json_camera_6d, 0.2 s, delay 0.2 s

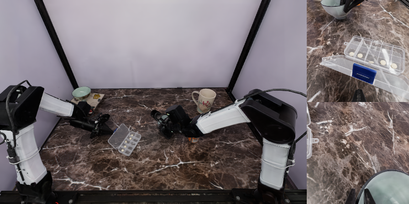R 36 130 772, -51 12 85, 58 -69 44, 13. L -215 157 756, 89 37 27, -3 64 -77, 0. Camera 655, -1 -76 -65
{"right": {"position": [0.036, 0.130, 0.772], "rotation": [-0.640, -0.717, -0.277, 0.578, -0.687, 0.441], "gripper": 0.013}, "left": {"position": [-0.215, 0.157, 0.756], "rotation": [0.454, -0.678, -0.578, -0.034, 0.636, -0.771], "gripper": 0.000}}

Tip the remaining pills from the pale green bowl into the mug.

{"right": {"position": [0.031, 0.136, 0.775], "rotation": [-0.619, -0.720, -0.313, 0.572, -0.686, 0.449], "gripper": 0.000}, "left": {"position": [-0.215, 0.157, 0.756], "rotation": [0.454, -0.678, -0.577, -0.034, 0.635, -0.772], "gripper": 0.000}}
